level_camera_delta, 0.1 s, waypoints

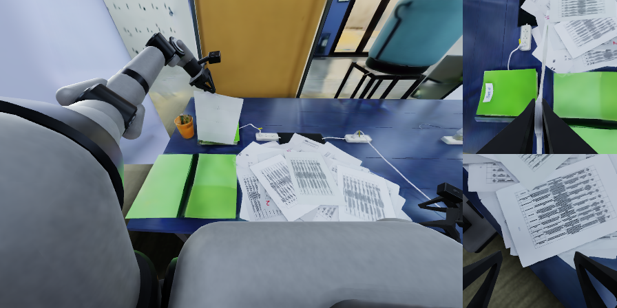R 628 504 179, -36 85 38, 72 -1 69, 89. L -82 260 610, 56 82 13, -1 17 -99, 8. Base. Camera 640, -1 73 68, 100 1 0

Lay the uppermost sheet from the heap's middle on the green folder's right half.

R497504497500496500499 L476533491499503488492 B500500501
